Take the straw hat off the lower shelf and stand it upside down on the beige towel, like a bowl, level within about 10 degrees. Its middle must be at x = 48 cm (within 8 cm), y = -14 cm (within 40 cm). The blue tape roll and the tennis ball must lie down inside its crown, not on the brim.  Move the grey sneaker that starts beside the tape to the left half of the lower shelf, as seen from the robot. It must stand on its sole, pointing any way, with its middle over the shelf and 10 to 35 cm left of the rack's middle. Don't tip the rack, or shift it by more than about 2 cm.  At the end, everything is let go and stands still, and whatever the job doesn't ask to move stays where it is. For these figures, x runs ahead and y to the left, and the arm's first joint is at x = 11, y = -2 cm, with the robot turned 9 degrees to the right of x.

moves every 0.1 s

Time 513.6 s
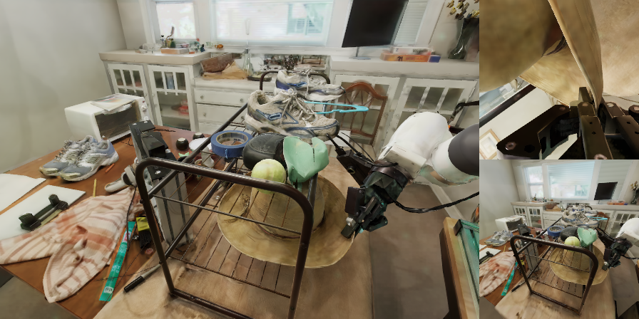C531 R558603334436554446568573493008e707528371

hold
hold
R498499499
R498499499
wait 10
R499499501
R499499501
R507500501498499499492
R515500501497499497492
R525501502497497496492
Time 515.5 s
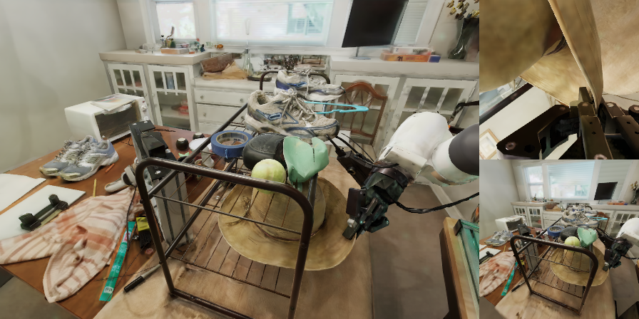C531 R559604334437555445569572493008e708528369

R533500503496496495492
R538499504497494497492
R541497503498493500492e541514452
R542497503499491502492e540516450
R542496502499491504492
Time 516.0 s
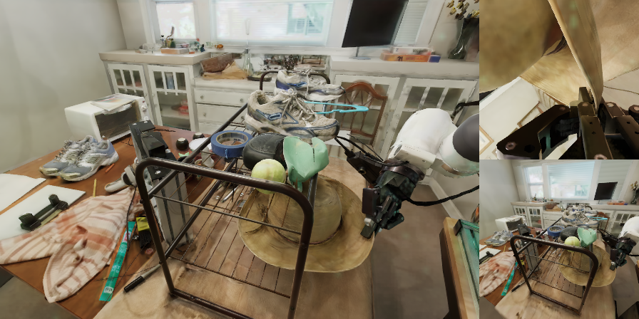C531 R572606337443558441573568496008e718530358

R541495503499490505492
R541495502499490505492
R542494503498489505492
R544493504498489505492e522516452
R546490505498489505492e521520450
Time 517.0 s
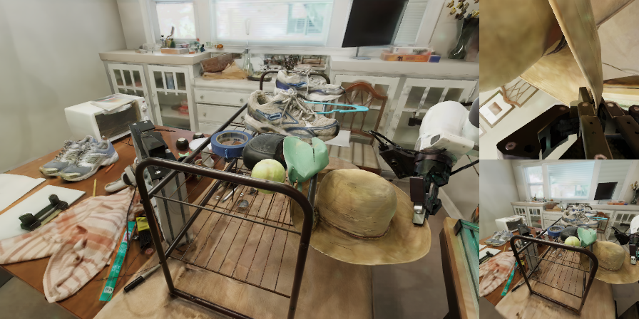C531 R604602344454551427570571505008e731536329

R550455527475494496492
R548450533470496493492
R546449542464499488492
R543450549460500484492
R539455555457503482492
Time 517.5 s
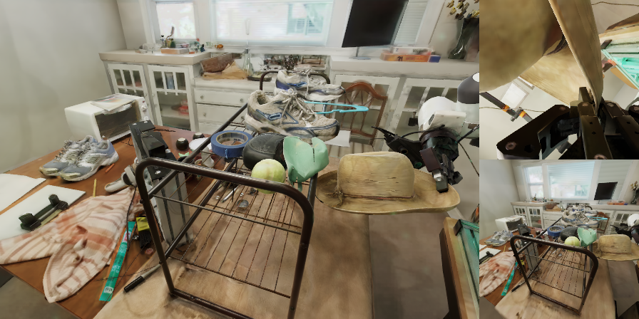C531 R620587357457526413578558479008e730537335

R536460558456504480492
R533466559455505479492
R532469559455506478492
R530473558455505478492
R529475557455505479492
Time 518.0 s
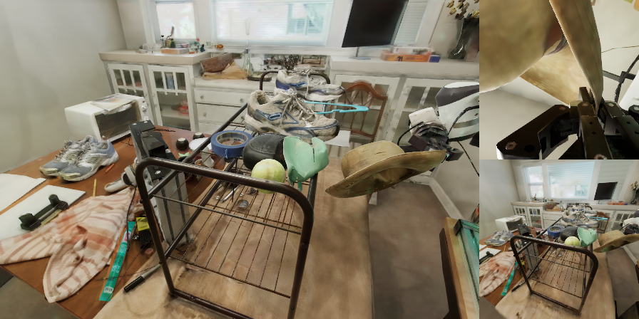C531 R629578378450488414585514449008e724535350

R526479554454504480492e484498527
R523482552454503481492e487501522
R520486550454503482492
R518489548454502483492
R513495547455503484492
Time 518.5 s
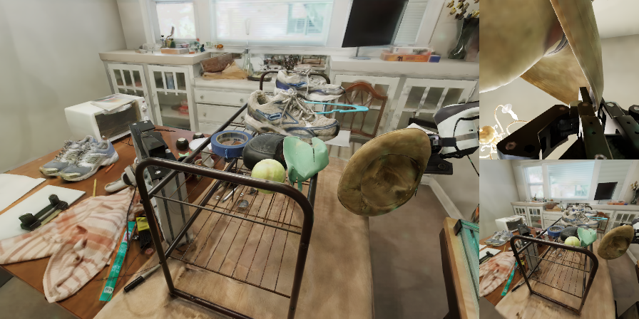C531 R633577396437457435577460451008e720538357

R510500546455503484492
R503508545456503483492
R495516546456504481492
R487525545456504480492e495487505
R482531544456504479492e495484505
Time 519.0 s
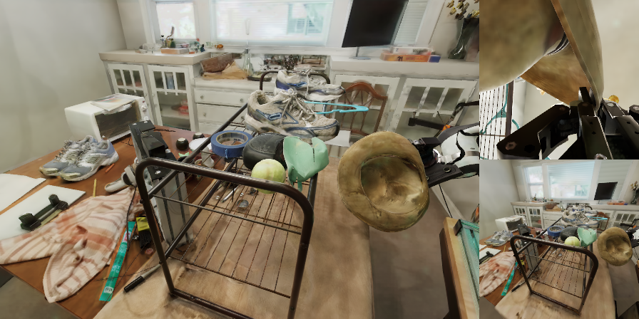C531 R630586412423445468562424482008e718541359

R478535542456504479492
R476538541456505479492
R473542539458505481492
R471545537460506484492
R472541530468506489492e490495512
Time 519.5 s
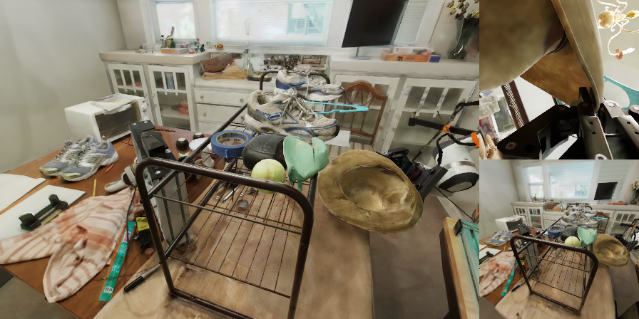C531 R619607427410457501543413524008e716541363

R475537524474507493492e492505510
R486527517483505497492
R496520513489505500492
R503510511494504502492
R507503511497504502492
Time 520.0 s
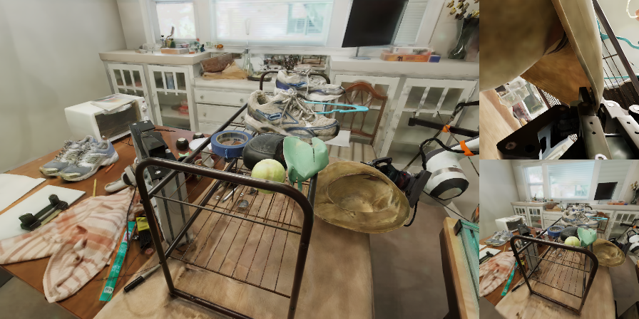C531 R611617430408462512539416538008e714544366

R508500511499503501492
R508499510
R508498510
R508498510
R507498509
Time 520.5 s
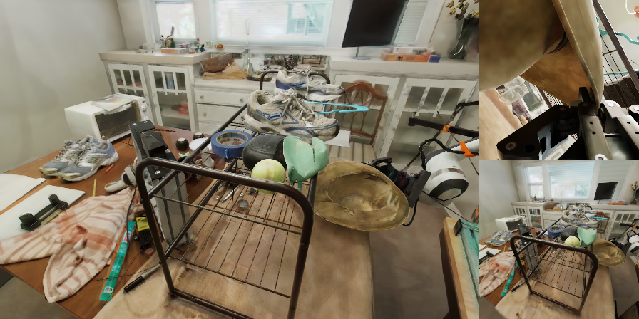C531 R612618431408462513540417539008e714545366

R505498506
R503498502
R502498500
R501498499
R501497498
R501497498
R501497498
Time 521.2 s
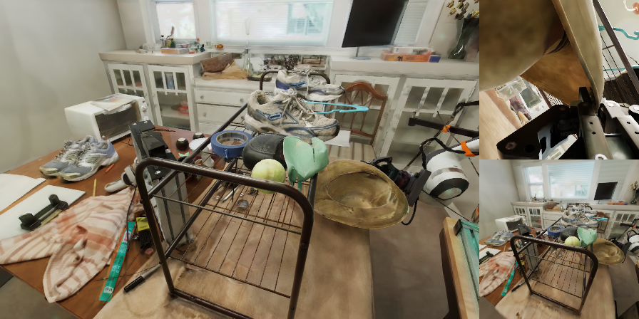C531 R613618433409462515540417538008e714545366

R500498498
R500498498
R499498498
R499498498
R499498499
R499498499
R499499499
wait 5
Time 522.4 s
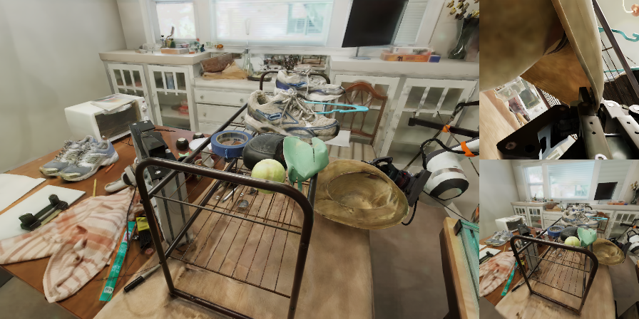C531 R613617432409462514541417538008e713545366

R500499499500500500540
R500499499500500500540
R500500499499500499540
R500501500499500499540
R508506503499500499540
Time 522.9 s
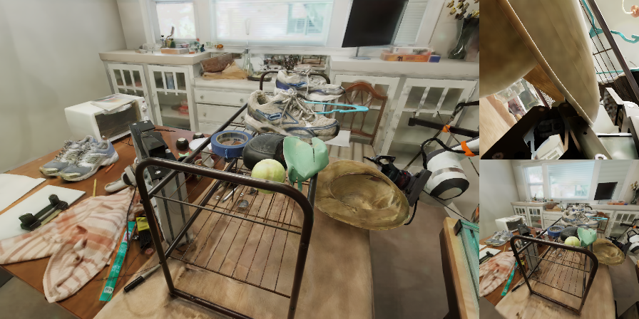C531 R613617432409461514541417538043e713544366

R515512506499500499540
R530521507502498494540
R541529507504496489531
R550536498509490477521
R555539490513485467512e501470497
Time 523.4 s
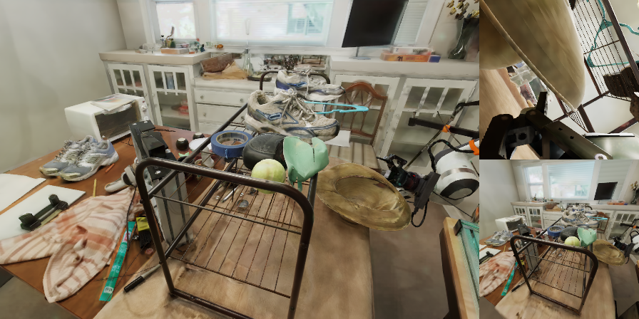C531 R625625433404473510529410534087e714541365

R554530484517482460500e499448495
R552521484519482456500
R540489485521486458500
R527462483524489461500
R513437481525492466500e473380455
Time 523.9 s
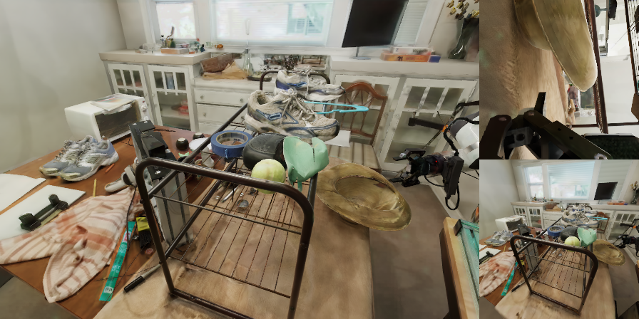C531 R641623431402516493483402511088e710517361

R506424476525494469500e463379442
R504420473524495472500
R506421472524496473500
R503423474524498474500
R501429478524499475500
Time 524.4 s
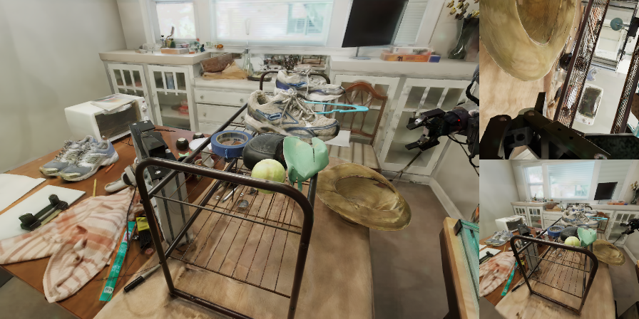C531 R639588427409541498460410481088e691480342

R501453479517499479500e376435459
R503465478514498479500e354456475
R501473482514498482500
R494465482517497483500
R494471486515497484500
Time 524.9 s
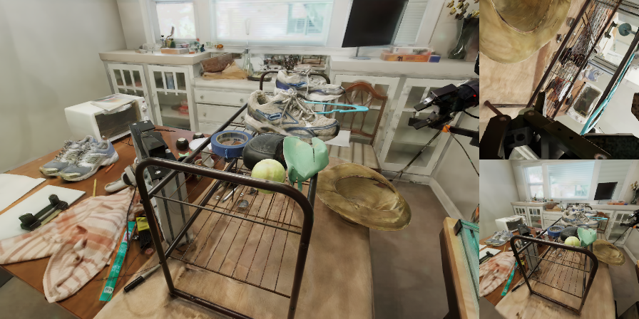C531 R635570421415552505450421464088e649465330

R482463483520495483500
R468454479525494483500
R450451473528492486500
R440455468530491487500
R432465465529491490500
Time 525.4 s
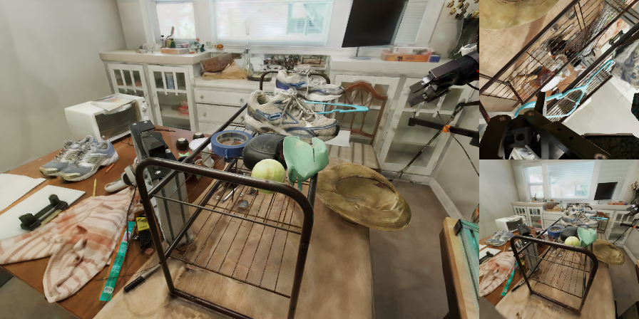C531 R617551414420558514447442439088e610475310

R430475463528491492500
R429481463527491495500
R430485464527490496500
R430487465526491497500
R431489468526492497500
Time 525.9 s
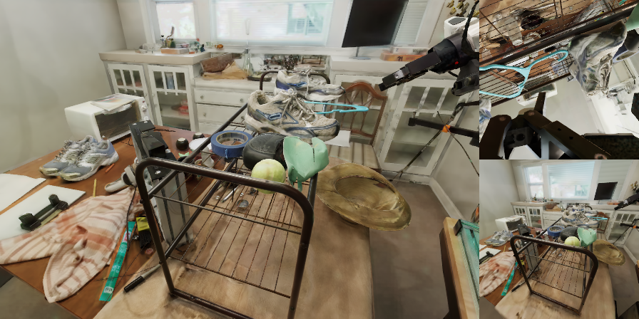C531 R585539399417553520459467415088e597497276

R433500473526497498500
R433511478526502498500
R444525485522507498500
R455532490519511498500
R472530498514512498500e540536458
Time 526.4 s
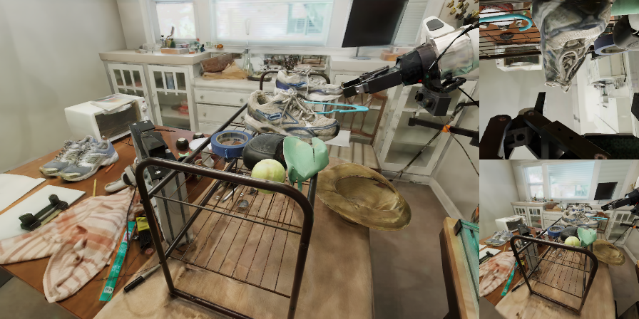C531 R558540389415542533461494408088e607520248

R483527503510512498500e536512474
R494520507504509498500
R499517509500507499500
R502515513498505498500
R503515514497505498500
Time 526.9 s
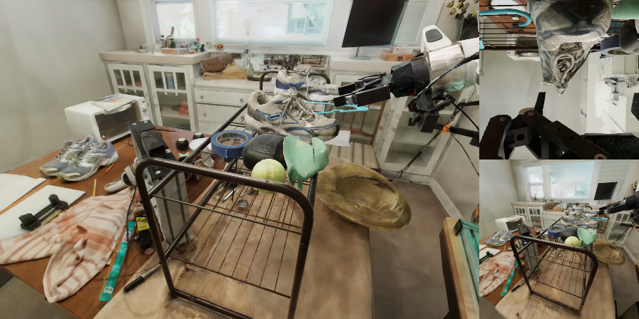C531 R555542387417538541456502410088e616527241

R502516514497504498500
R502516513497504498500
R500514511497503498500
R498509509498502498500
R497504506
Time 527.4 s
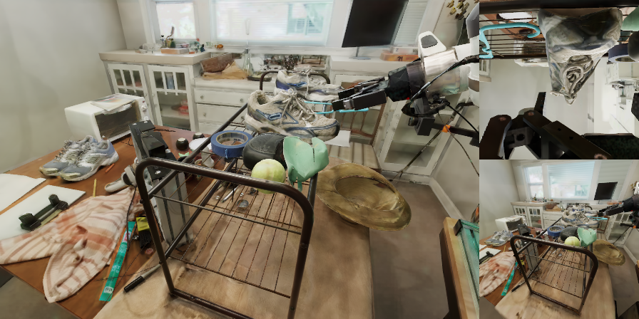C531 R556546389419540543453500412088e615524242

R497502503
hold
hold
R501500498
R501500498
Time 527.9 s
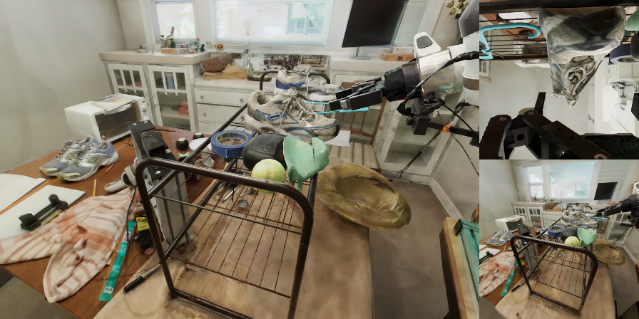C531 R555546390419541543453500412088e614522243

R501500498
R501500498
R501500498
R501500498
R501500498
R501500498
R501500498
R502499498
R502499499
R502500499
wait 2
